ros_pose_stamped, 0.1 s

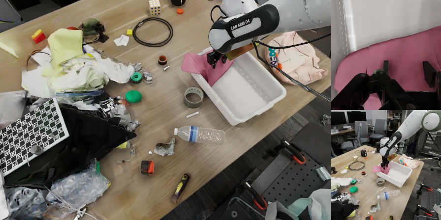R 639 -156 74, -3 0 -100, 14 99 0, 50. Camera 310 406 826, 35 -28 -89, -62 -78 0
pose: {position: {x: 0.6395, y: -0.1563, z: 0.0737}, orientation: {x: -0.069, y: -0.998, z: 0.001, w: 0.012}}
gripper: {position: 0.0500}

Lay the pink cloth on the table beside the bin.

pose: {position: {x: 0.6469, y: -0.1597, z: 0.0557}, orientation: {x: -0.070, y: -0.998, z: 0.000, w: 0.002}}
gripper: {position: 0.0097}
